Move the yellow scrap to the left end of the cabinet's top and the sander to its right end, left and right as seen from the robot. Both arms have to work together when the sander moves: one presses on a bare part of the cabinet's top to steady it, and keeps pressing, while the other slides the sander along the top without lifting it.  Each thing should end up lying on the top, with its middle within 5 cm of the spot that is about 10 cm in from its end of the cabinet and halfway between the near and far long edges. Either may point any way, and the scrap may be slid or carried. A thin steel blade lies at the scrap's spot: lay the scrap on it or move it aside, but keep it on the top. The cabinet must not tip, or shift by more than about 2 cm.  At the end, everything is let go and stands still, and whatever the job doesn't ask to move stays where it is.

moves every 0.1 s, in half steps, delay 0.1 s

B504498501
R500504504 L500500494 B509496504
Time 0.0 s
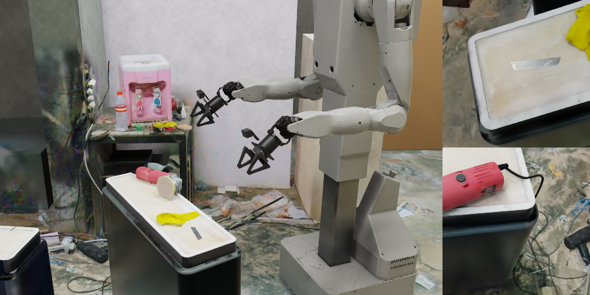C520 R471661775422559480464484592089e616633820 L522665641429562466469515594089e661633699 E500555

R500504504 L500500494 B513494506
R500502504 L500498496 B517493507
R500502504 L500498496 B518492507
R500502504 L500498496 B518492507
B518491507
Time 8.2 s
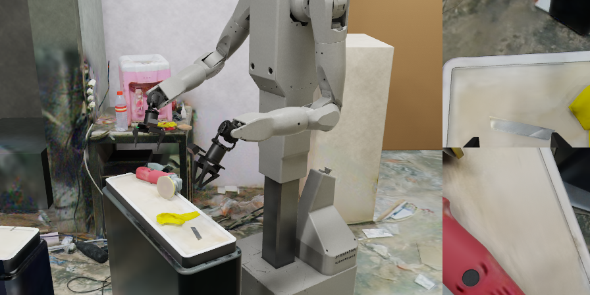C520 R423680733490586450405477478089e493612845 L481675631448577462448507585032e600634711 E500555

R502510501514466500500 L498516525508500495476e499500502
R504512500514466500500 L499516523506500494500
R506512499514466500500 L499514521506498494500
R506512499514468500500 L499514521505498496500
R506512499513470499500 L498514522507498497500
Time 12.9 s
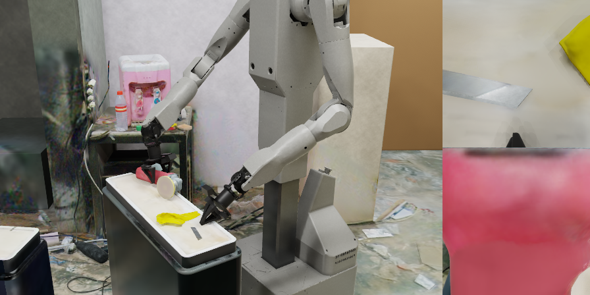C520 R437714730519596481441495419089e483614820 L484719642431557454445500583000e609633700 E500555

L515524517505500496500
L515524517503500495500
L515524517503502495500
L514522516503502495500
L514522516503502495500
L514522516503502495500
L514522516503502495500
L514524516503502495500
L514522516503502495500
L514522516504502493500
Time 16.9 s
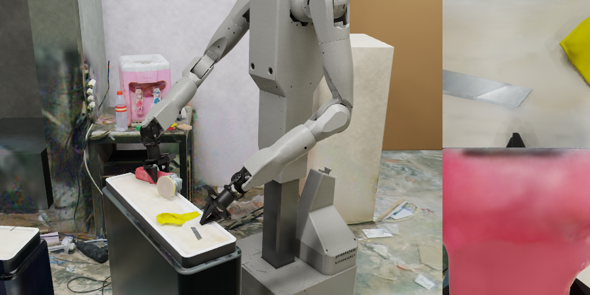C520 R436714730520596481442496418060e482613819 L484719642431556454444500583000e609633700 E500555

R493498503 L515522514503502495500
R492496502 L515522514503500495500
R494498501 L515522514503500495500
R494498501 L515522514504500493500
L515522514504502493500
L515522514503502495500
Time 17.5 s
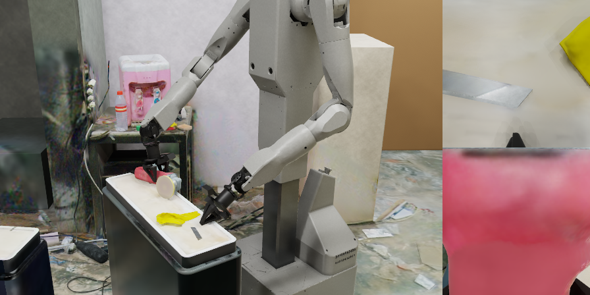C520 R435714731519596481442496418060e482613820 L484719642431556454444500583000e609633700 E500555

L516522513503500495500
L516522513503500495500
L515522514503500495500
L515522514503502495500
L515522514503502495500
R502498497 L516522513503500495500
L516522513503500495500
R488500504 L515522514503502495500
R476500511 L515522514503502495500
R463498517 L515522514503500495500
R455500521 L515522514503500495500
R450500522 L516522513503502495500
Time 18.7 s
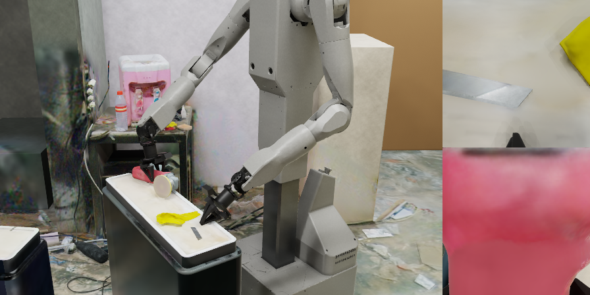C520 R431714732520596481442496419060e480612819 L484719642431556454444500583000e609633700 E500555

R449500524 L515522514503502495500
R450500525 L515522514503500495500
R453500524 L515522514503500495500
R457500522 L516522513503502495500
R462500518 L515522514504502493500
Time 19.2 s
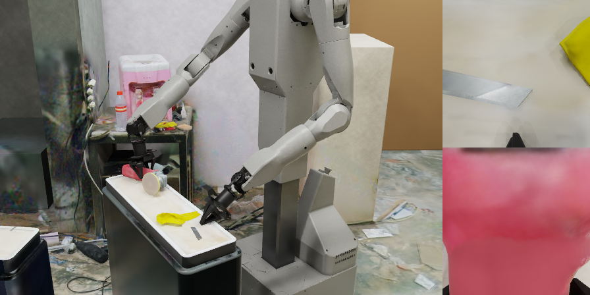C520 R418714739519596481441495419059e477610816 L484719642431556454444500583000e609633700 E500555

R478502507 L516522513503500495500
R483502504 L516522513503500495500
R488504504 L516522513503502495500
R487502501 L515522514503502495500
R487500501 L515522514503500495500
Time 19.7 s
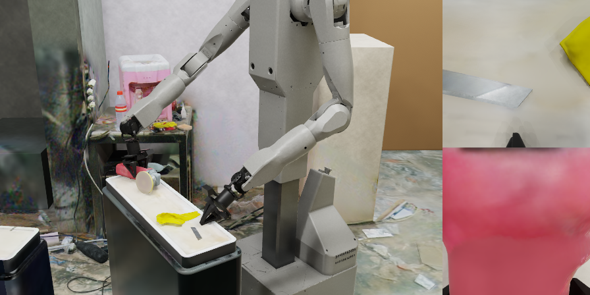C520 R411714742519596481442496419060e474608813 L484719642431556454444500583000e609633700 E500555

R489500502 L515522514504500493500
R490502501 L515522514503502495500
R492502502 L515522514503502495500
R493502500 L516522513503500495500
R496500499 L516522513503500495500
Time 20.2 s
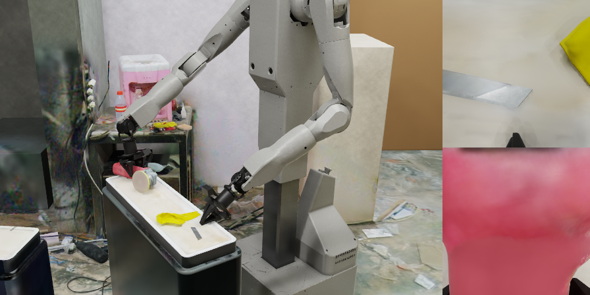C520 R407714744519596481441496419060e473607811 L484719642431556454444500583000e609633700 E500555

R501500496 L515522514503502495500
R503502495 L516522513503502495500
R506502494 L516522513503500495500
R507502493 L515522514503500495500
R507502493 L515522514503502495500
R509502494 L516522513503502495500
R509502494 L516522513503500495500
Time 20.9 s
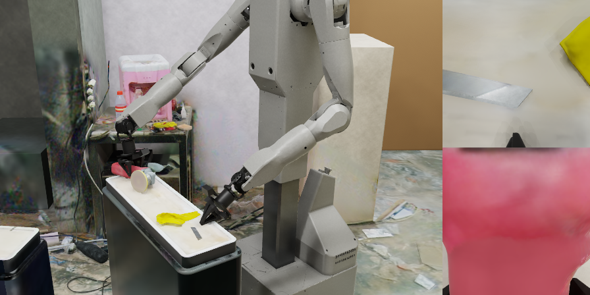C520 R406714745519596481441496419059e472607810 L484719642431556454444500583000e609633700 E500555

R508502495 L516522513503500495500
R508502495 L515522514503502495500
R507502497 L516522513503502495500
R507502497 L515522514503500495500
R507502497 L515522514503500495500
R505502496 L516522513503502495500
R504502498 L515522514503502495500
R504502498 L515522514503500495500
R504502501 L516522513503500495500
L516522513503502495500
R502502497500500500531 L516522513503502495500
R504502493500500500531 L515522514503500495500
R505502496501500498521 L515522514504500493500
R508508503 L516522513503502495500
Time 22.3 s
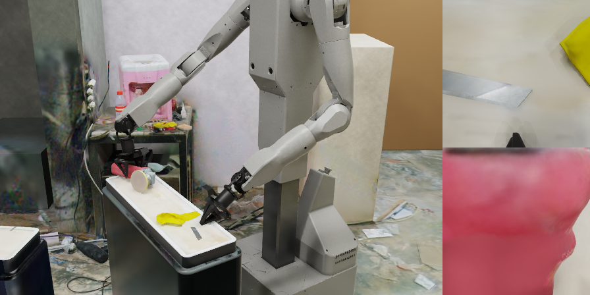C520 R405713744518596481442494419087e472607810 L484719642431556454444500583000e610633700 E500555

R510502507 L512492515505502492500
R510494507 L509462515508502488500
R510492511 L505448515508500491500
R507474519 L492428502504498493500
R507454519 L480414494504498493500
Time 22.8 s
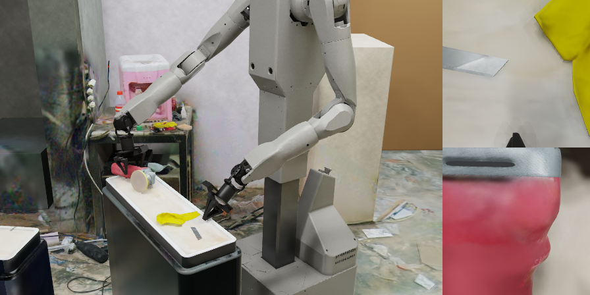C520 R405708741519596480443494418089e471606811 L487716649437566460446499584000e613633702 E500555

R505440518 L465428492505500492540
R505442522 L462460497508500488540
R510442521 L458482499511498483540
R520446525 L450482503514498483540
R526452529 L440476508514500483540
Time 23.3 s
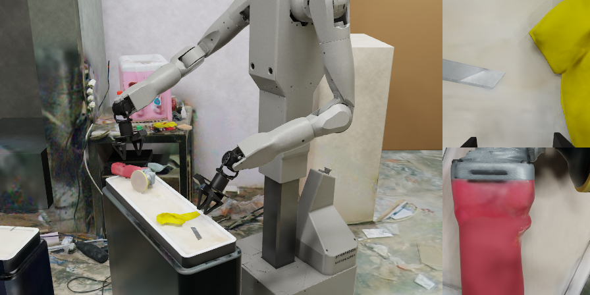C520 R405690741518596480443494418089e470602823 L484709648449579466445501584049e609633700 E500555

R527460532 L442474505511500486534
R523472531 L452476500508498491517
R522480529 L458480502507498490505
R521486523 L466484502507498490500
R519490519 L467484500506498494500
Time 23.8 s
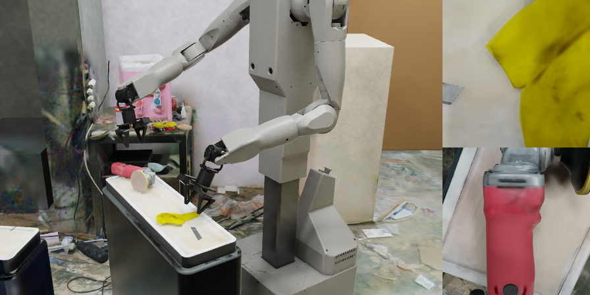C520 R409678744518596480443494418089e469599833 L476709652462589476446500584089e596633700 E500555

R516496520 L466480494504498498500e469494478
R514500519 L471482493501498498500e477494473
R512508518 L472482491499500497500
R510514514 L477484488501500496500
R510518514 L478486490503498495500
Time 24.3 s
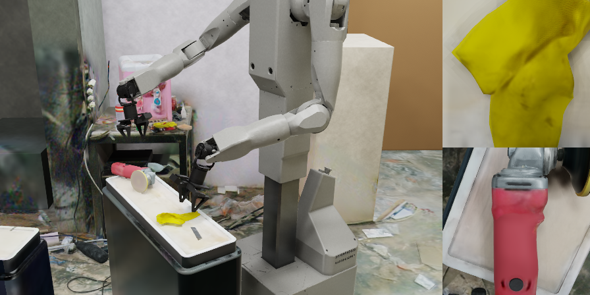C520 R410674745518596480443493418089e470597836 L471709655468593481446499584089e589632698 E500555

R511518512 L471482493503498495500
R510516511 L471480498e479492474
R510516511 L474480495e493494474
R508512510 L484484487
R506508506 L494486472495496504500
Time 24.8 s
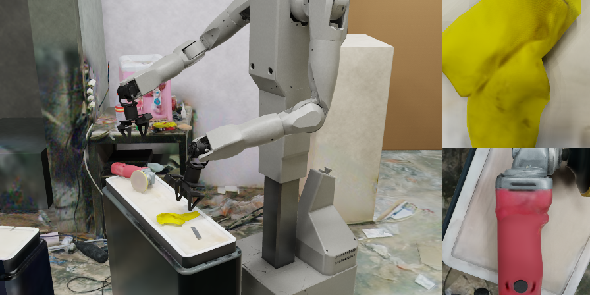C520 R411675746518596480442494419089e470598837 L468708658473595485447498585089e584631696 E500555

R502504504 L494486480495498504500
L492486487
L494490491
L494492494
L497496498
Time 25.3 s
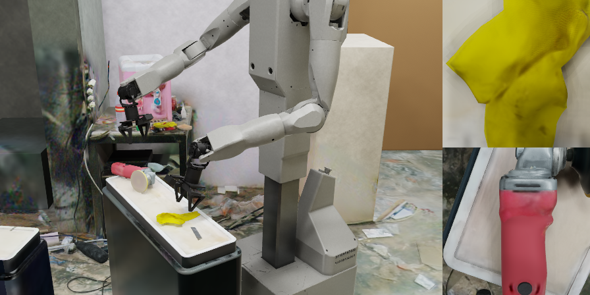C520 R411676747519596481442495419089e470598837 L468707655472595483446499584089e584631695 E500555

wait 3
L496512500
L492524497
L492534495
L491536499500502500500e486492470
L494532501e492492468
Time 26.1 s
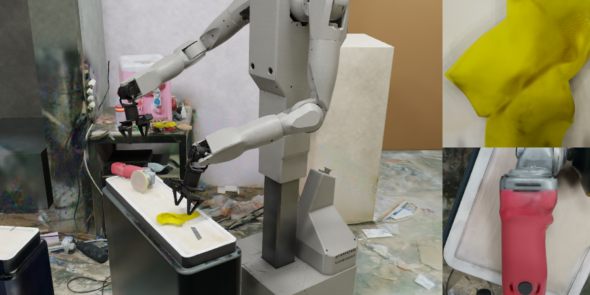C520 R411676747519596481442495419089e470598837 L467711654471594482446499584089e582630694 E500555

L502526494
L505522489
L505520496
L505518503
L507518507e505496482
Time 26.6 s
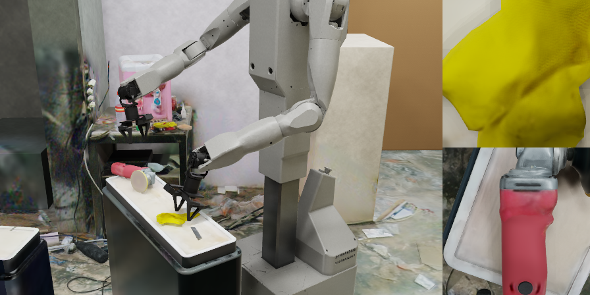C520 R411676747519596481442495419089e470598837 L467717654471594482446500584089e581629690 E500555

L509516508e507496478
L512514500
L510508492498498499495
L505504496499500497495
L503504499501500498492
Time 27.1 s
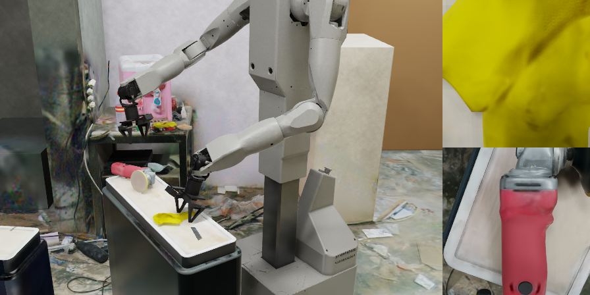C520 R411676747519596481442495419089e470598837 L468720656471594482447499585086e583629688 E500555

L502504501501500498492
L503504499500500500492
L504504500500500500492
L504504500501500498492
L503502499501500498492
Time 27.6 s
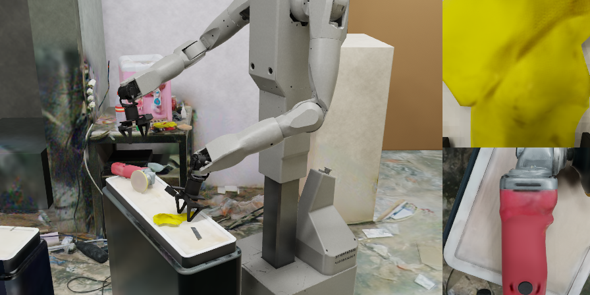C520 R411676747519596481442495419089e470598837 L468720656471594483447499585070e582629687 E500555

L501502498500500500492
L503502499500500500492
L501502498500500500495
L501500498500500500495
L499490497500500500506
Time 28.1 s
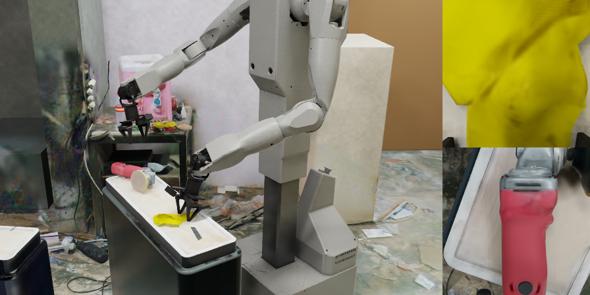C520 R411676747519596481442495419089e470598837 L468720656471594483447499585067e582629687 E500555

L499480497
L497468498
L491462503e510496480
L487464506e508496477
L491466499
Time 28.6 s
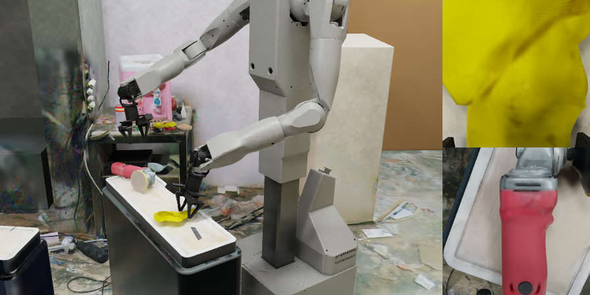C520 R411676747519596481442495419089e470598837 L469716655472595483446500584067e584629686 E500555

L491476496
L489484502
L493494507
L493496507
L493496507
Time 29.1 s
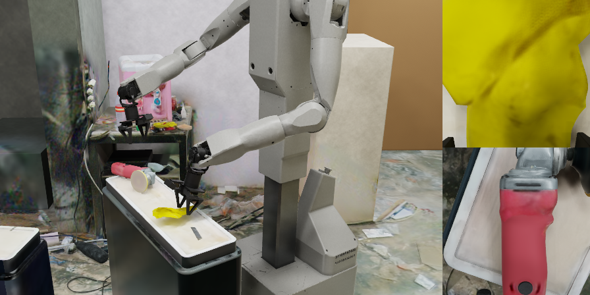C520 R411676747519596481442495419089e470598837 L468712654472594482446500584067e585629683 E500555

L494496506
L496496507
L497498505
L498500503
hold
L516500482
L534502462
L549502443
L560508429
L550508444e539484444
L548506448e538482441
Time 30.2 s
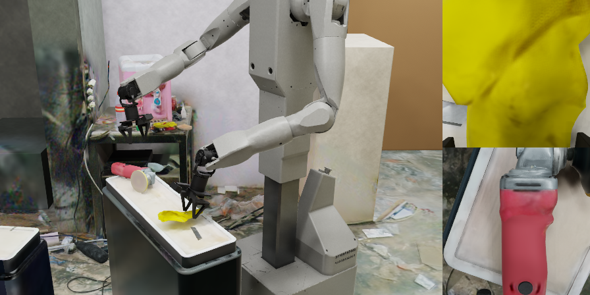C520 R411676747519596481442495419089e470598837 L475712646471594483447499585067e591627678 E500555

L546500439
L540494435
L539498444
L538502453e529480455
L535504461e528478454
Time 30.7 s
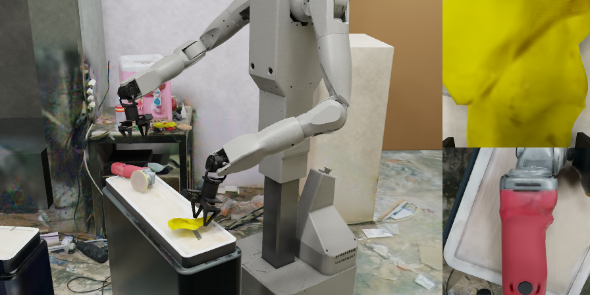C520 R411676747519596481442495419089e470598837 L485713634472594483446499584066e599624668 E500555

L533504460
L522500462
L513500473
L507508485e502488478
L504512491e498488477
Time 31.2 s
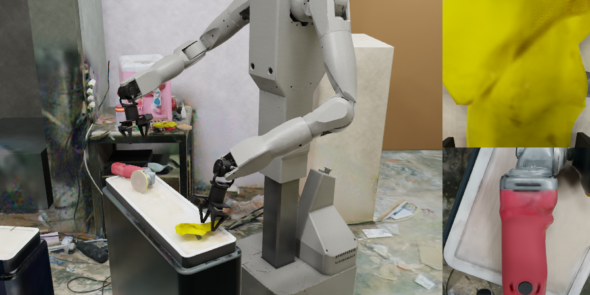C520 R411676747519596481442495419089e470598837 L491714629472594483447499585066e604621661 E500555

L504508483
L501506484
L500510488
L498512492
L500510493e493492486
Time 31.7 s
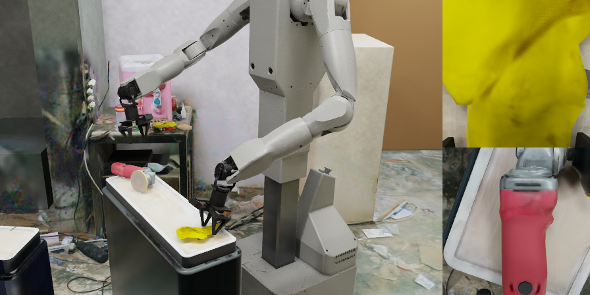C520 R411676747519596481442495419089e470598837 L492717627472594483446499584066e603619659 E500555

L498504496e495492485
L496496495
L497496493
L500498496
hold
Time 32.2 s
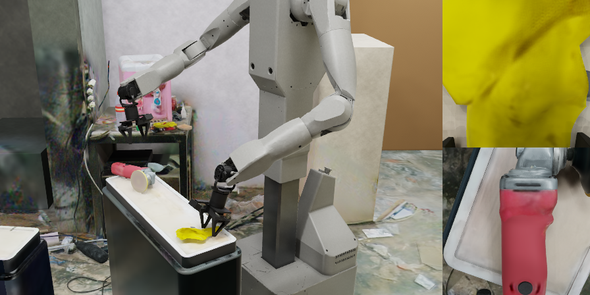C520 R411676747519596481442495419089e470598837 L492719627472594482447500585066e602619657 E500555

hold
hold
hold
L500500500500500500524
L500500500500500500524
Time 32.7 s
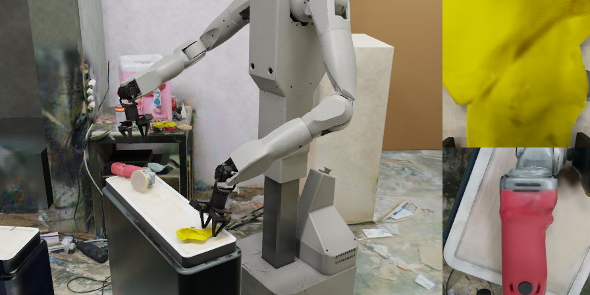C520 R411676747519596481442495419089e470598837 L492719627472594482447500585070e602619657 E500555

L500500500500500500516
L500498500
L500484500
L502470501e514486478
L503446502e526482471
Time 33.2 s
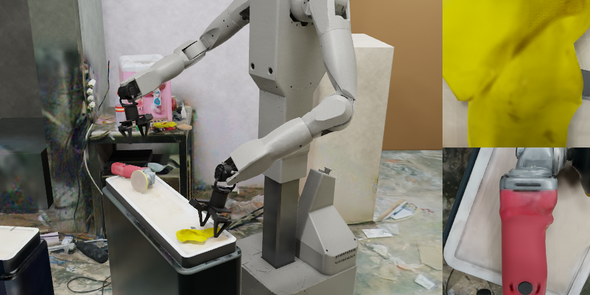C520 R411676747519596481442495419089e470598837 L492717627472594483446499584089e603618656 E500555

L508432495
L508412498496500507500
L516408508493500510500
L534404522489500517500
L543400525484500521500e596462474
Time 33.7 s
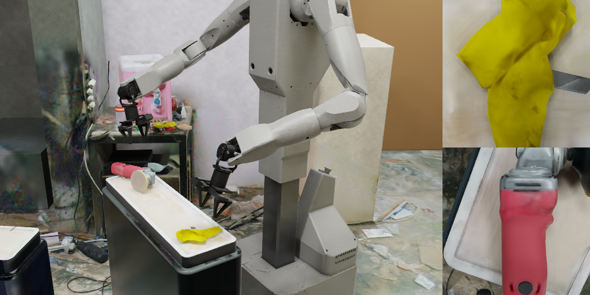C520 R411676747519596481442495419089e470598837 L492696627466592479446499584089e613613651 E500555

L545408529485502519500e592460476
L539414521486502517500
L522448507491500511500
L513486506
hold
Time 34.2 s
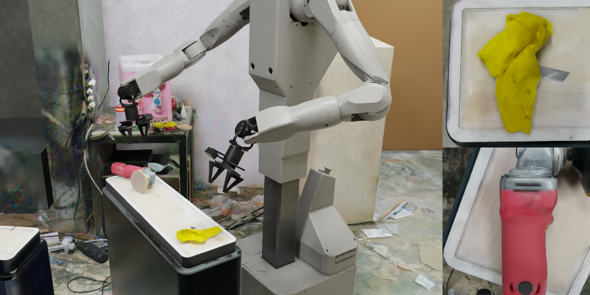C520 R411676747519596481442495419089e470598837 L500677631453583471447500584089e630606647 E500555

hold
hold
hold
hold
hold
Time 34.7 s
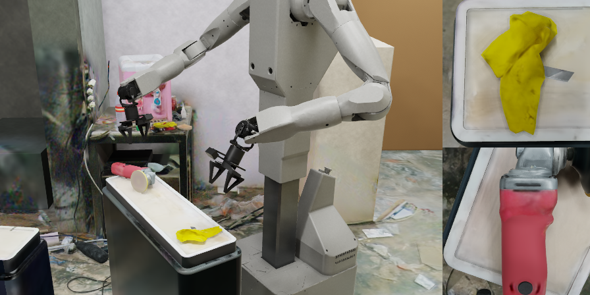C520 R411676747519596481442495419089e470598837 L500677631454583470446501584089e631606647 E500555

hold
hold
hold
hold
hold
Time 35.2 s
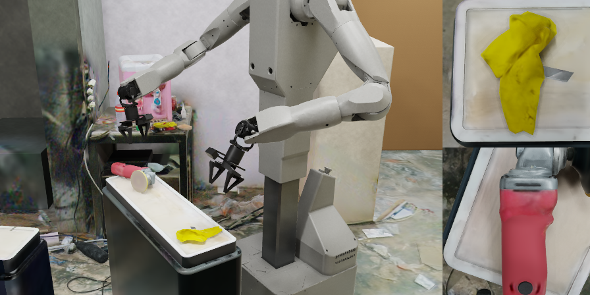C520 R411676747519596481442495419089e470598837 L500677631454583470446501584089e631606647 E500555

hold
hold
hold
hold
hold
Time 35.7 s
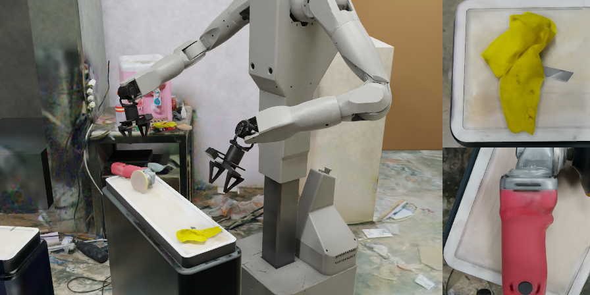C520 R411676747519596481442495419089e470598837 L500677631454583470446501584089e631606647 E500555

done
